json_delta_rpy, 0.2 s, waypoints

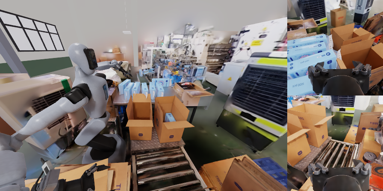R 305 -568 180, 70 39 -60, 50 -87 1, 90. L 298 454 335, 75 -31 -59, -37 -93 2, 90. Camera 440 -743 682, 3 88 -47, 100 -3 0

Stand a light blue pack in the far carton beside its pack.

{"left": {"position": {"x": 5.4, "y": 3.5, "z": -3.6}, "rotation": {"roll": 1.4, "pitch": 0.4, "yaw": -1.8}}}
